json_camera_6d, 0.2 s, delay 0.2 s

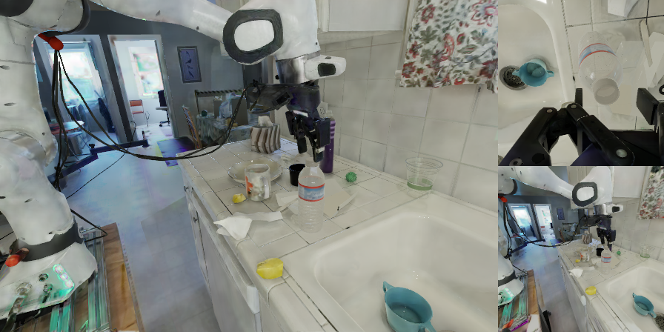R 144 -28 571, 24 87 42, -34 -34 88, 62. Camera 614, -7 -93 -37
{"arm": {"position": [0.144, -0.028, 0.571], "rotation": [-0.911, 0.352, -0.213, -0.336, -0.336, 0.880], "gripper": 0.062}}

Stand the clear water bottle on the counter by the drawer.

{"arm": {"position": [0.150, -0.006, 0.581], "rotation": [-0.905, 0.374, -0.203, -0.334, -0.327, 0.884], "gripper": 0.062}}
